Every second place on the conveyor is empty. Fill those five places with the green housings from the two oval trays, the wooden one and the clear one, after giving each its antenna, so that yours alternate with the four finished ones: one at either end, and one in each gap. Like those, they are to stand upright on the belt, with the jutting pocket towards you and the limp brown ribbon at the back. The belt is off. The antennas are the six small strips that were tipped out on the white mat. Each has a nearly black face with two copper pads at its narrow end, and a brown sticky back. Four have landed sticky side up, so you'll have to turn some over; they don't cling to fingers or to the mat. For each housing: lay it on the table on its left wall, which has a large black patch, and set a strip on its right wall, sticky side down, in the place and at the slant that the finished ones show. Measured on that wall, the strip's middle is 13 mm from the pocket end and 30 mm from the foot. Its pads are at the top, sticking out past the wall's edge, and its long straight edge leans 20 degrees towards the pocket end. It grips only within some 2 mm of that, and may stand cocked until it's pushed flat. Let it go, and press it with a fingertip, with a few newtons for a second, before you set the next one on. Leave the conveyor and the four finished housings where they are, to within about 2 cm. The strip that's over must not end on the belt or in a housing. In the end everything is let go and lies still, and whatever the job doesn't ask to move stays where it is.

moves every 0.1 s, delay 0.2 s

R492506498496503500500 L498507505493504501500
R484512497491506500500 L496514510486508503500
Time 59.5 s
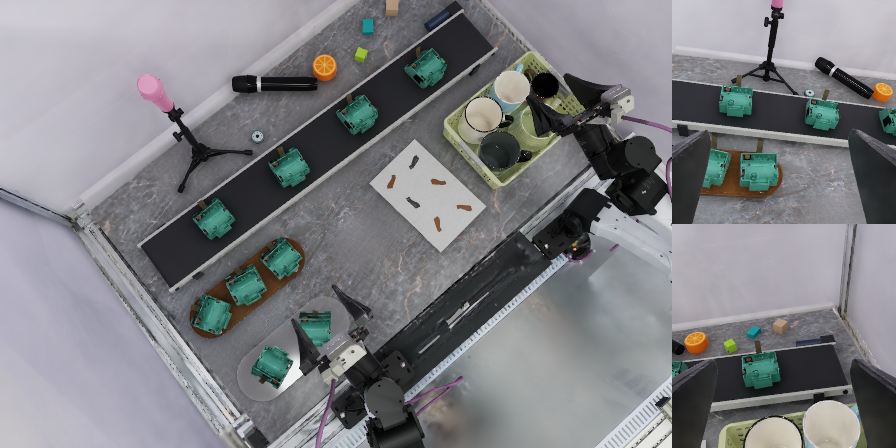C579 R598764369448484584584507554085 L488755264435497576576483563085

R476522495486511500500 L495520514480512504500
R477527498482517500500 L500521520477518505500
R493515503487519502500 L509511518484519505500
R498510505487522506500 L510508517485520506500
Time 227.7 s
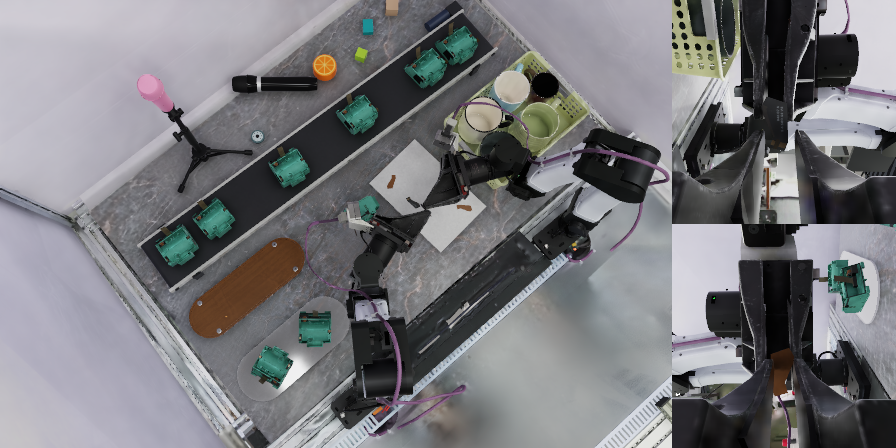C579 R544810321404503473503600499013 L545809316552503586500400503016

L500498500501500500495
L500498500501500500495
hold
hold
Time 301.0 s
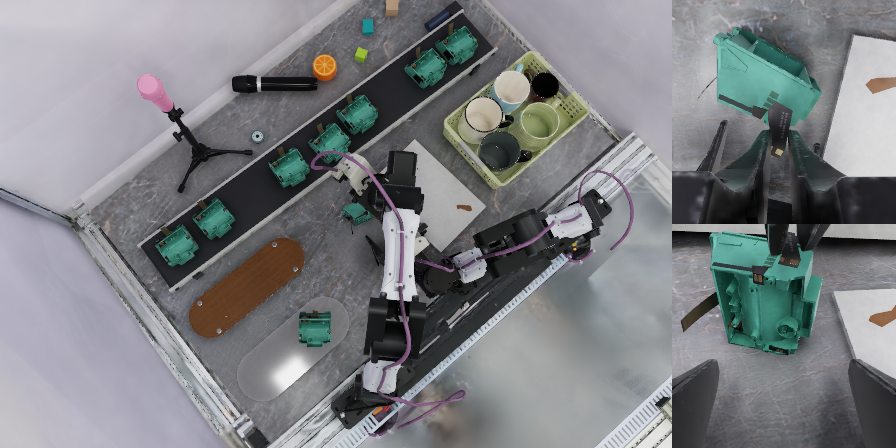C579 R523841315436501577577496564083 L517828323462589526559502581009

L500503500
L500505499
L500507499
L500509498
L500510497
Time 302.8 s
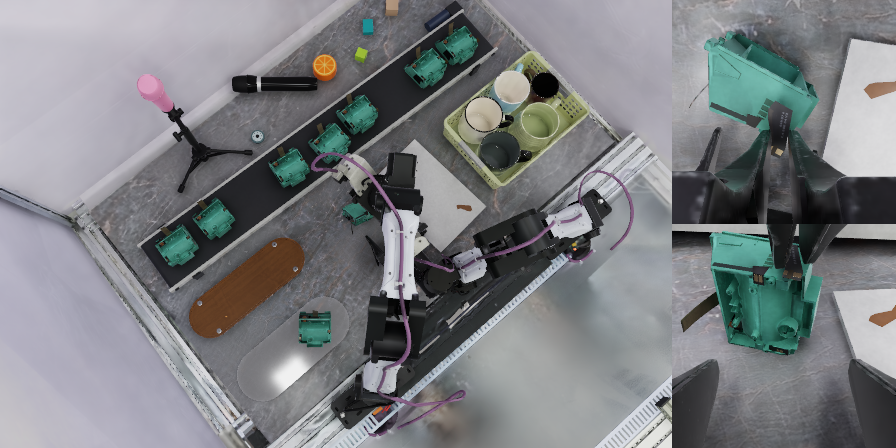C579 R523841315436501577577496564083 L517830323462588527559501581009

L501506497
L500506497
L500506497
L500505497
L500505497
L501505497
L500505498
L500505498
L500505498
L500504498
L500505498
L500505498
L500505497
L500505496
L501507495497500500500
L501508495496500499500
L502508495495500499500
L501507496495500499500
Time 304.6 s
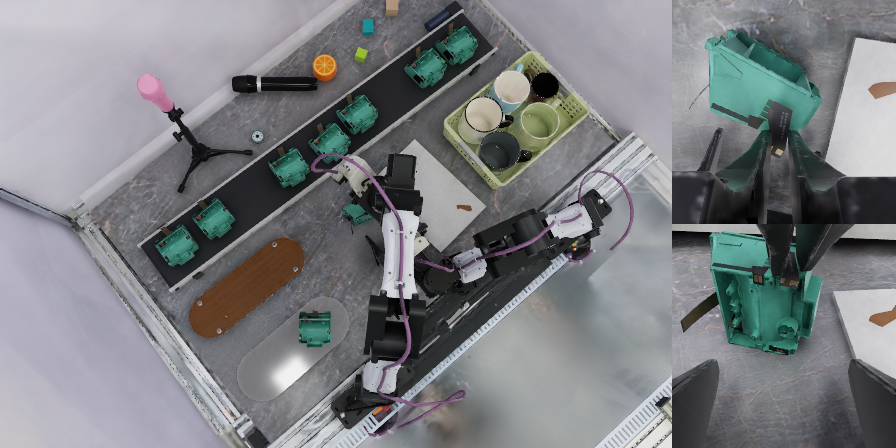C579 R523841315436501577577496564083 L517831323462589526559502581009

L502507496495500499500
L502507496495500499500
L502507496496500499500
L502507496496500499500
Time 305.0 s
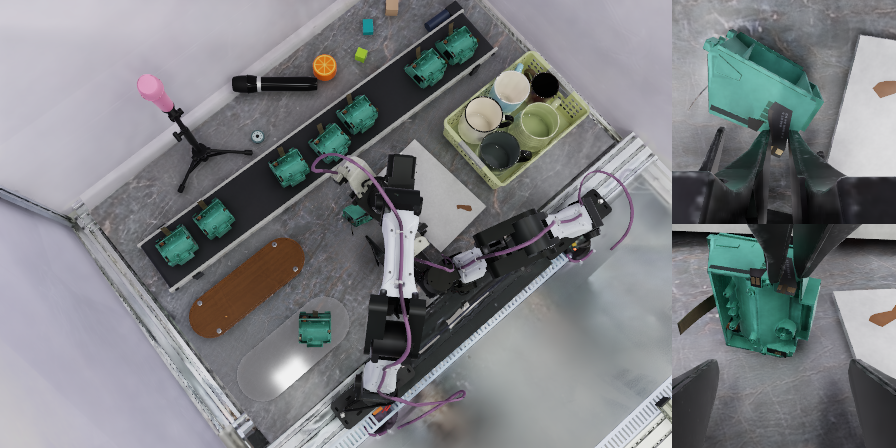C579 R523841315436501577577496564083 L517832322462589526559502581009

L502507496496500499500
L502507496496500499500
L502506496496500499500
L502506496496500499500
L502506496496500499500
L502506496496500499500
L501504497497500499500
L501502498499500500500
L500500500
L500498501501500500500
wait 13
L500499501501500500515
L500498501501500500515
L500499501501500500512
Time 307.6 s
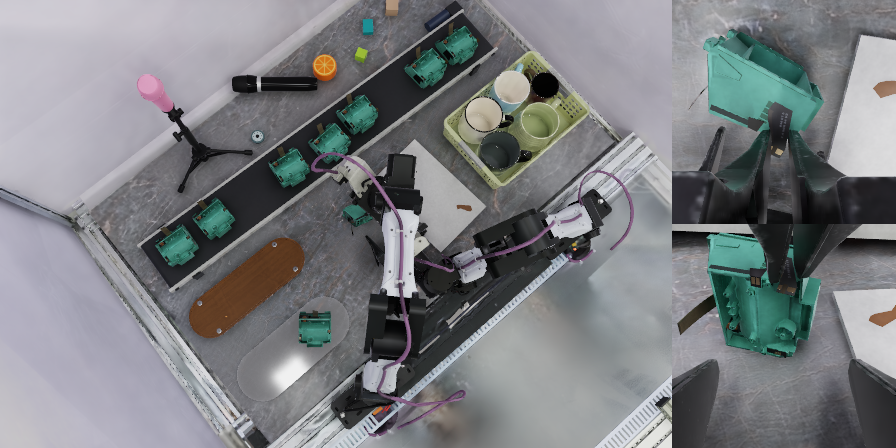C579 R523841315436501577577496564083 L517832322462589525559503581010

L501499503
L501499504
L500499504
L500499504
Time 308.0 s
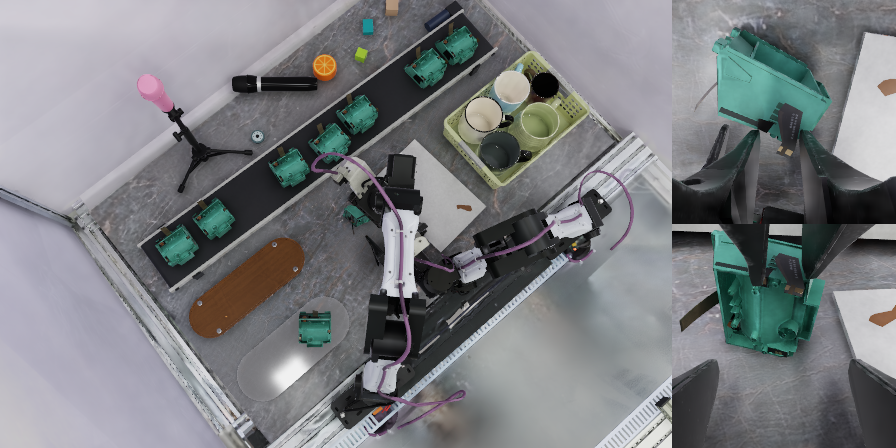C579 R523841315436501577577496564083 L517832322462589524559503580023

L500492504504499500500
L501485505506499500500
L500478505508499499500
L500471506510499499500
L500467506511499499500
L501462506512500499500
L500465511509499500500
L500470514505499500500
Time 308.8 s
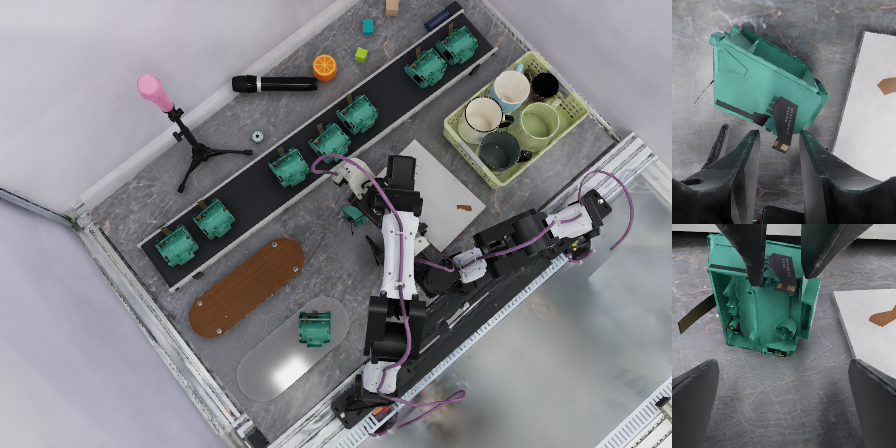C579 R523841315436501577577496564083 L517831321462589526559502580023

L500474515503499500500
L500481513
L500491507499499501500
L500495503498499501500
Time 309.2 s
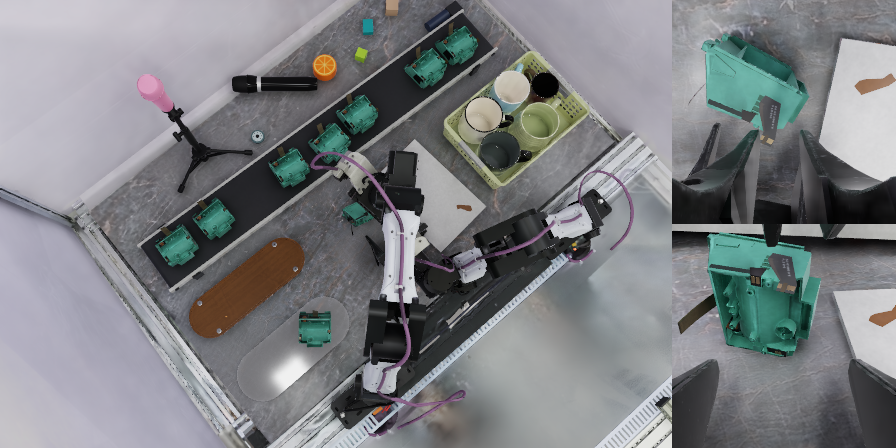C579 R523841315436501577577496564083 L518826325462588529559499580023

L500494506499499501500
L499490507500499501500
L499486507
L499483507
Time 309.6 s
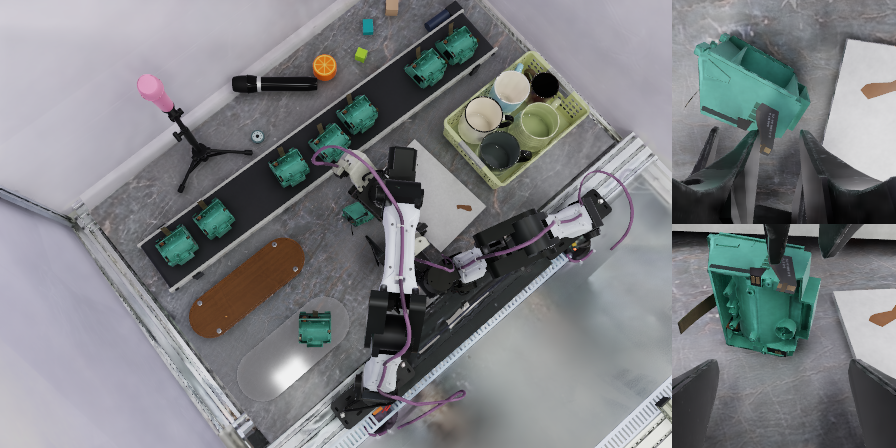C579 R523841315436501577577496564083 L518830325462589524559504580023

L499483505503499500500
L499482505503499500500
L499483505504499500500
L500482506504499500500
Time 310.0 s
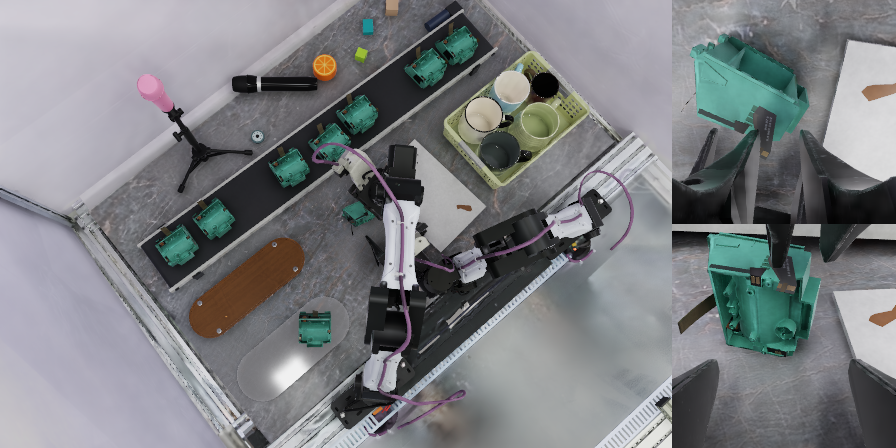C579 R523841315436501577577496564083 L518830325462589523559505580023

L500485505503499500500
L499488503
L499492501
L499497498
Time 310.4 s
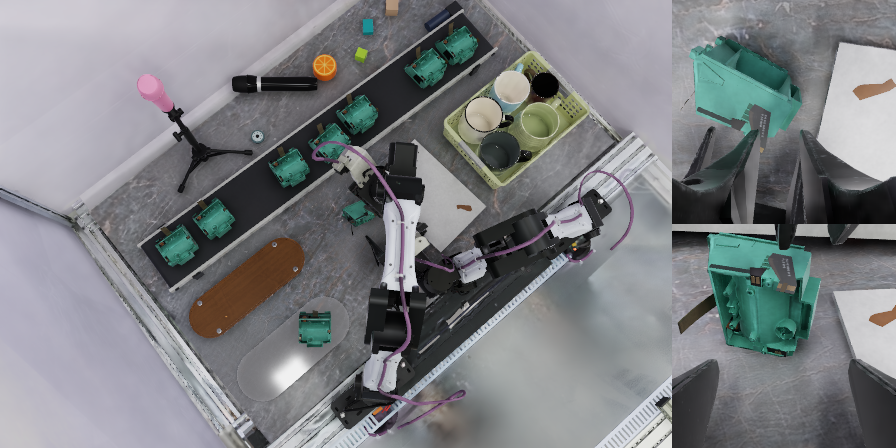C579 R523841315436501577577496564083 L518828327462589525559503580023

L499497499
L499497500
L499497500
L500497500
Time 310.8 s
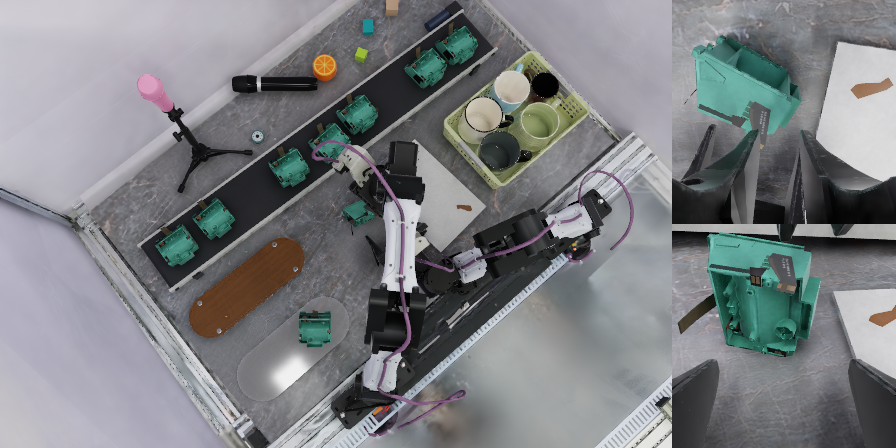C579 R523841315436501577577496564083 L518827326462589524559503581023

L499497500
L499497500
L499497500
L500497500
L500498500
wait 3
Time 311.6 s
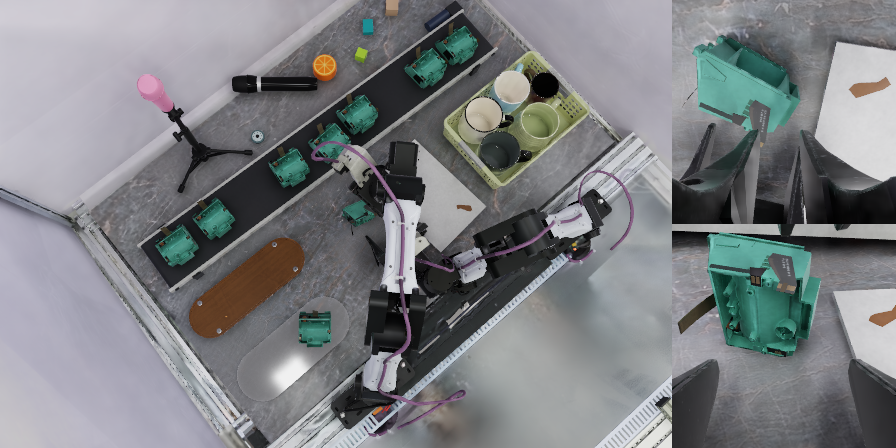C579 R523841315436501577577496564083 L518826326462589525559502581023

L499502500
L499502500
L499506501
L499511501
L499515502
L499517503
L500515504
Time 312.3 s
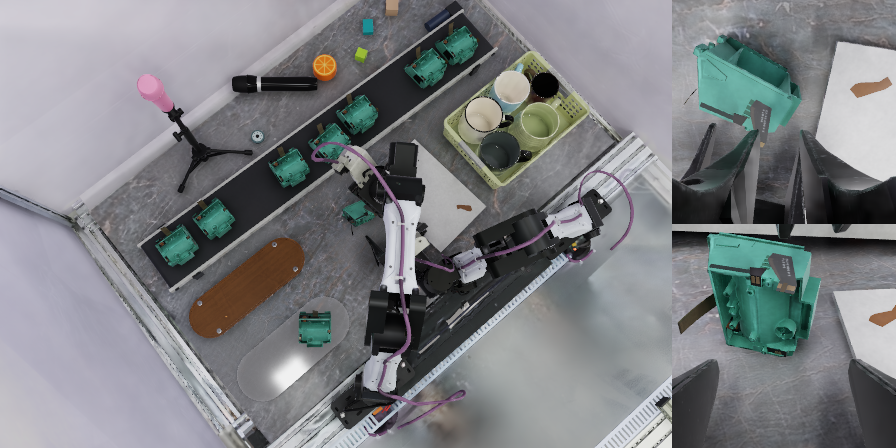C579 R523841315436501577577496564083 L518827326462589525559503581023

L500514504
L500513503
L500513502499501500500
L500513501498501500500
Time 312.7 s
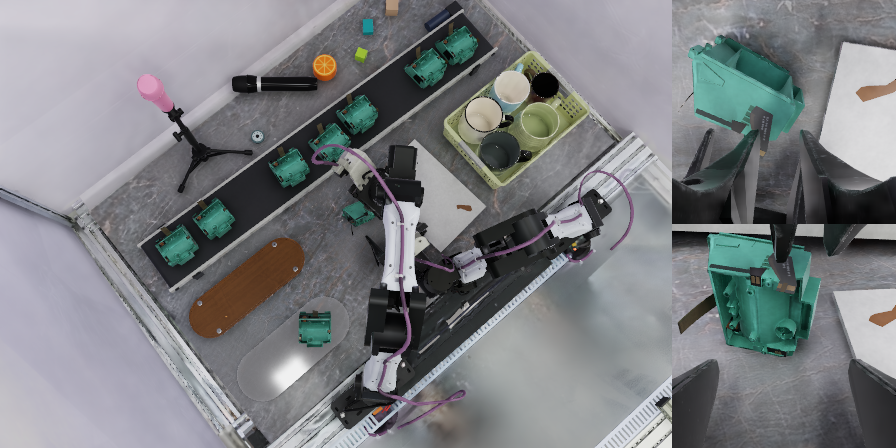C579 R523841315436501577577496564083 L518830326462589525559502581023

L501513501497501500500
L502515499496501499500
L502517498495501499500
L501517498495501499500
L502517498495501499500
L502516498495501499500
L502517498495501499500
L502516498495501499500
L502516498495501499500
L502515498495501499500
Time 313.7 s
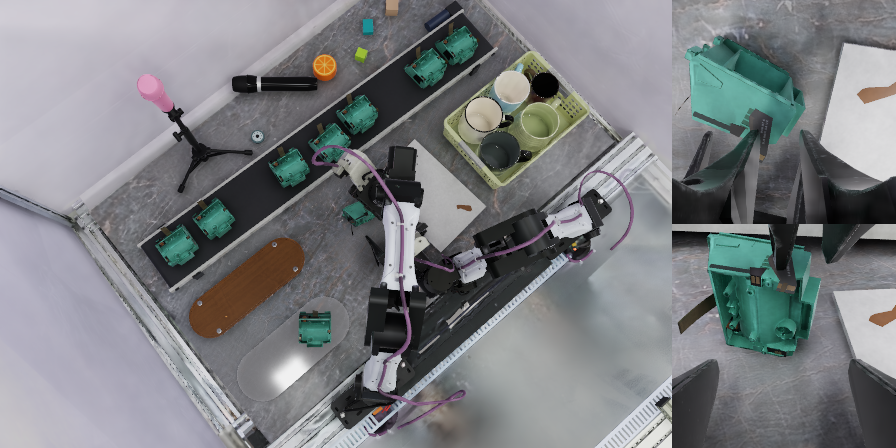C579 R523841315436501577577496564083 L518831326462589525559502581023

L502513499496501499500
L502513498496501499500
L502513498496501499500
L502513498496501499500
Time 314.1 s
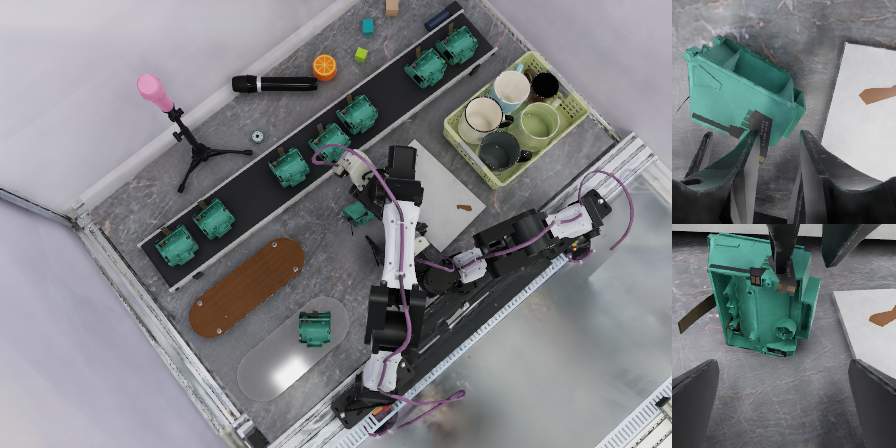C579 R523841315436501577577496564083 L518832326462589524559503581023

L502513498496501499500
L502513498496501499500
L502513498496501499500
L502513498497501499500
L502513498497501499500
L502513498497501499500
L502513498496501499500
L502513498497501499500
L502513498497501499500
L502513498497501499500
L502513498497501499500
L502513498497501499500
L502513498496501499500
L502513498496501499500
L501509500498501500500
L501505501500501500500
L500502503501501500500
L500498504502500501500
L500493504
L500488504
L499484504
L499479504
L499471503
L499466501
L495461493498507501500
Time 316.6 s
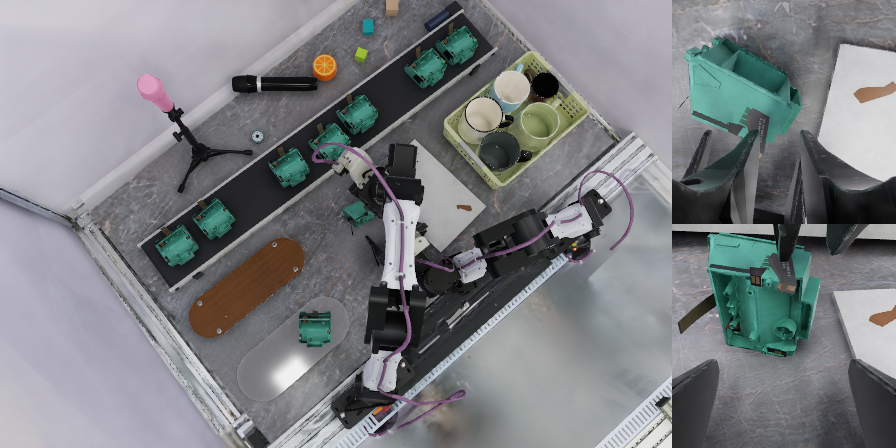C579 R523841315436501577577496564083 L518829327462589525559503581024

L493458484494513502500
L488463470490520502500
L485463461489524502500
L482465454489526501540
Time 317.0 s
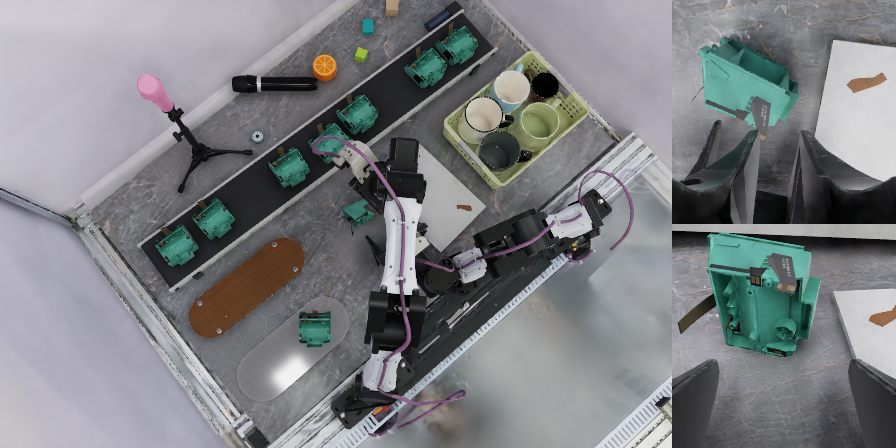C579 R523841315436501577577496564083 L517822326462589524563506578024

L482470449489527501540
L483479448488528501540
L483487449487529501521
R503495493 L483491450487529501516
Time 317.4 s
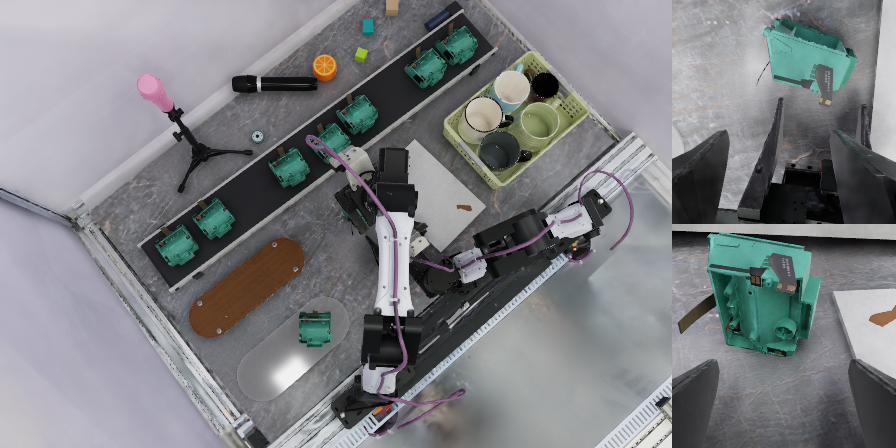C579 R523841315436501577577496564083 L512815315465591522577514562064

R506490487500499501500 L483493451488529501507
R503489487 L484493451488529501500
R500488490501499502500 L484494452489529501500
R493492503 L484496453489529500500
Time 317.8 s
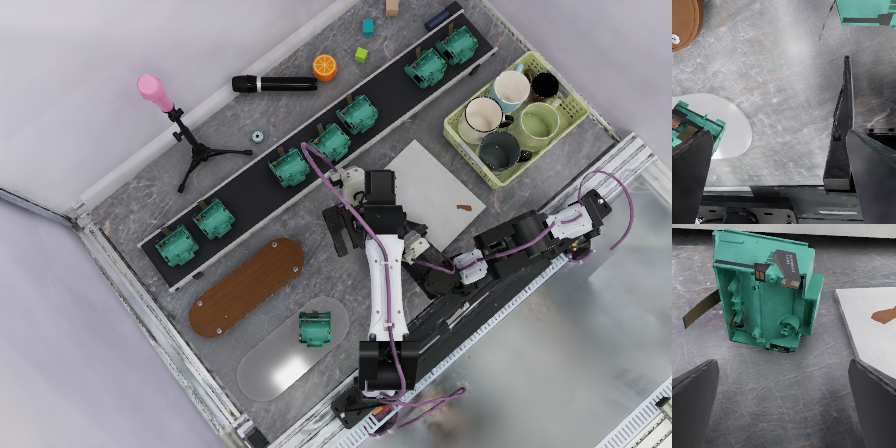C579 R524842313435501576576496565083 L506815300469594516589523540082

R488497513500502503500 L484498453488529500500
R488499512499502503500 L484500454488529500500
R489500510 L484502455488530500500
R492498505 L484504454488530500500
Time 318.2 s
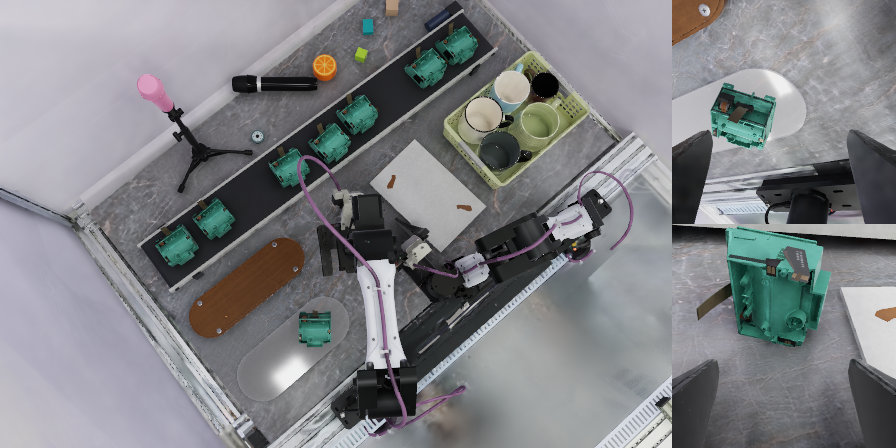C579 R523841313435500576576496565083 L500816284471595511595527511083

R492496501 L484504454488530500500
R492496499 L485505455489530500500
R493496499 L485506456489530500500
R494497499 L485508457488530500500
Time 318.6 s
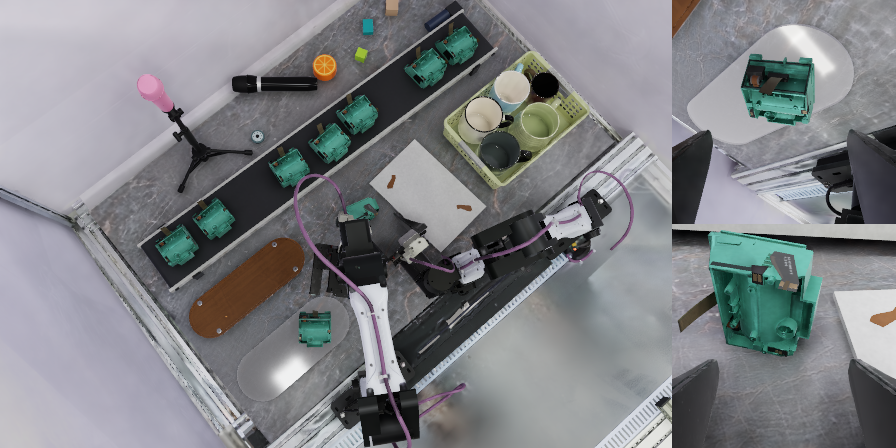C579 R523842315436500577577495564083 L495818272472596506595528488083

R497499500 L484509458488530500500
L484511459487530500500
L484512459487530500500
L484513460487530500500
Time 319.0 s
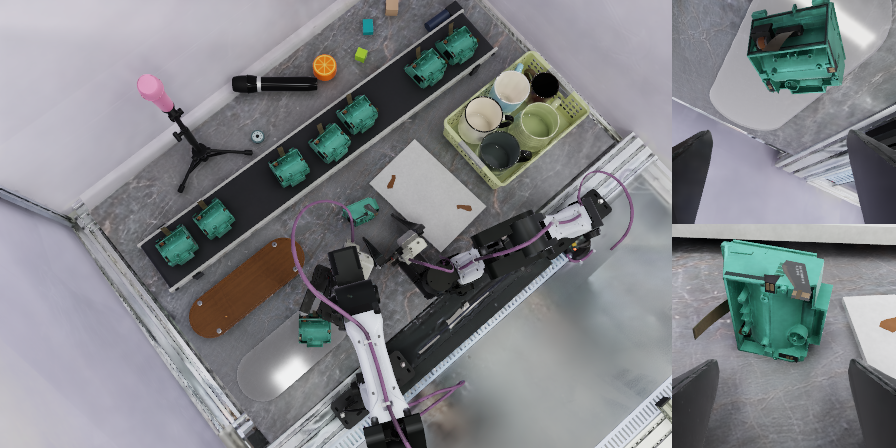C579 R521841314435500576576497565083 L490821258473596501589526463083

L484513461488531501500
L488508475491524501500
L488508479492523501500
L488507484493522502500
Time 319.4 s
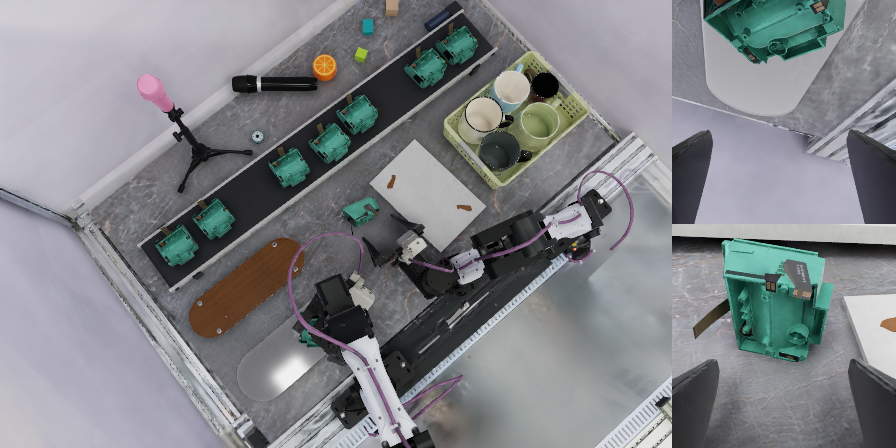C579 R521841314435500576576497565083 L486826245474596495579519441083

L488511479492520501500
L491506485495516502500
L491504491496515502500
L492505494496514502500
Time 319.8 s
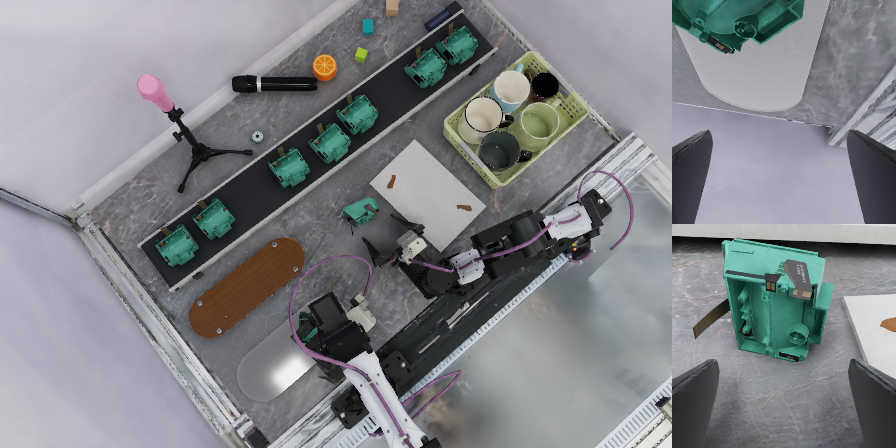C579 R521841314435500576576497565083 L483829238473596493568514428083

L493507492496512501500
L494506492496511501500
L494504493497510501500
L494504494497510502500
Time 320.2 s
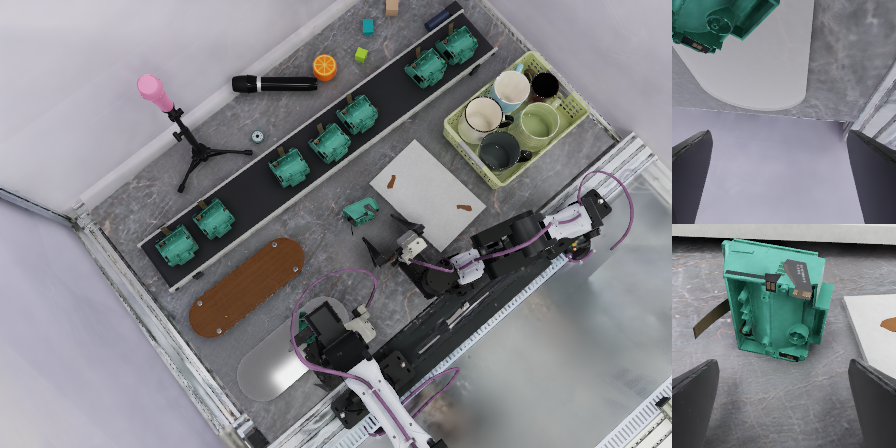C579 R521841314435500576576497565083 L482831235472596492561511421083

L495504494498509502500
L495504495498509501500
L496502497498507501500
L497501499499505501500
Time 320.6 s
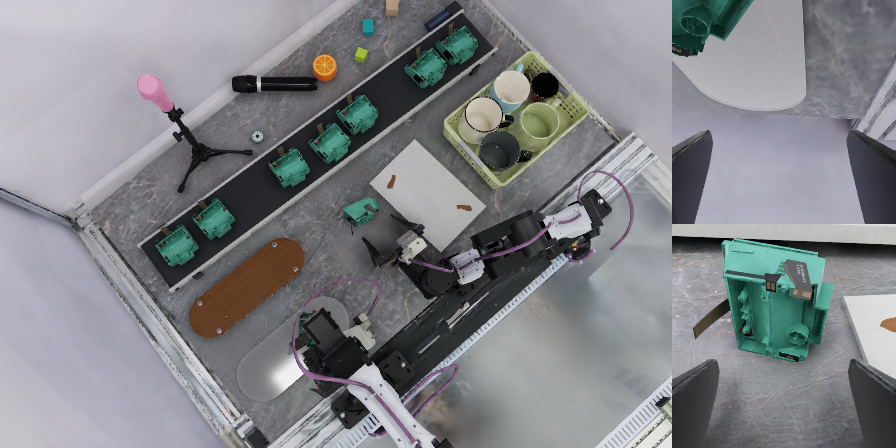C579 R521841314435500576576497565083 L481833232470595491556510417083

L499500501499504501500
L499500501500503501500
hold
hold
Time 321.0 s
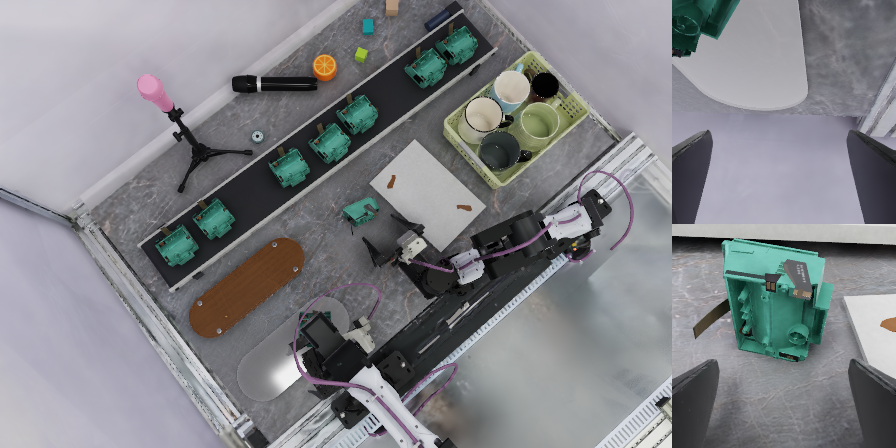C579 R521841314435500576576497565083 L480833232470595491553509416083

hold
hold
hold
hold
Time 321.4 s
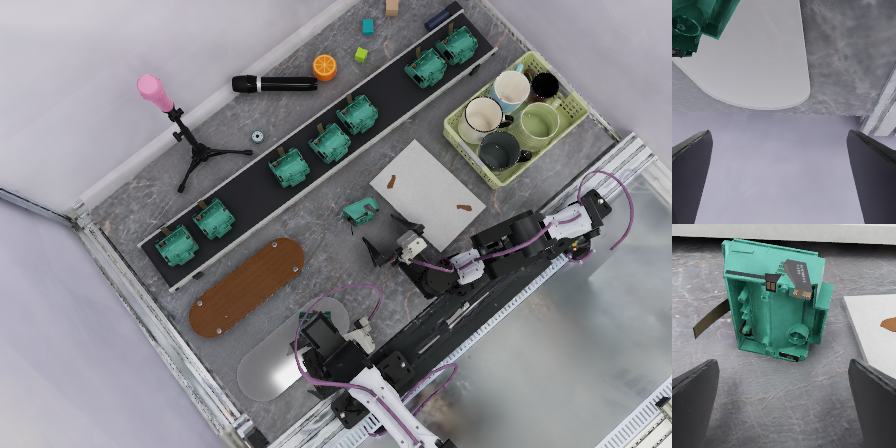C579 R521841314435500576576497565083 L480833232469595492551509415083

hold
R494500502500498501500
R488499504499497501500
R484499508499497501500
R484499511499497501500
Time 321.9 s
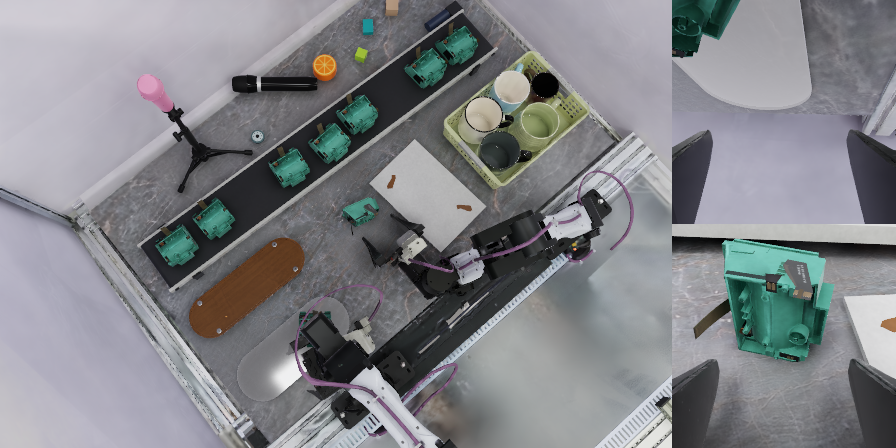C579 R521841314435500576576497565083 L480833232469595492551509414083

R486499510499497501500
R489500507499497501500
R491500504
R492500504499499501500
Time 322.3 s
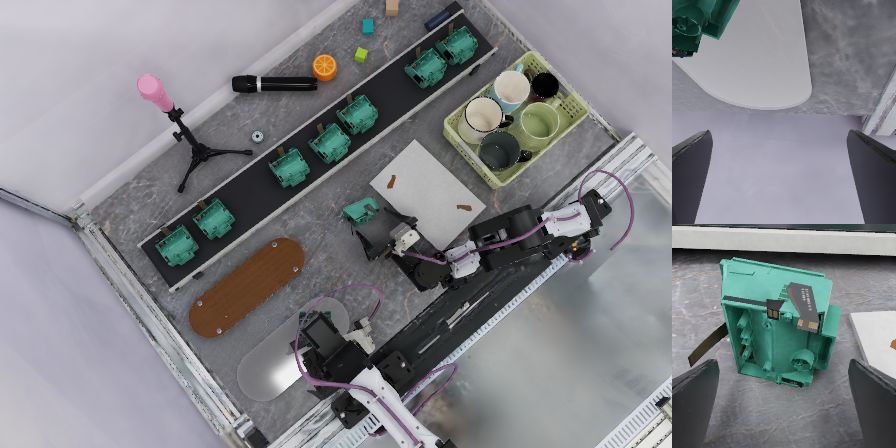C579 R517841318435500576576498565083 L480833232469595492551509414083

R493500505
R493500506
R495501507499500501500
R496501505
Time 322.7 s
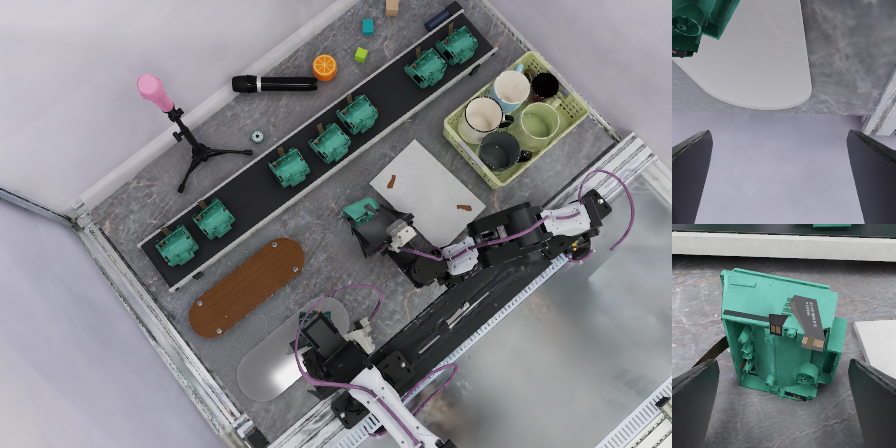C579 R515840320435500576576498565083 L480833232469595492551509414083

R497501501
R498501499
R498501499
R498500499
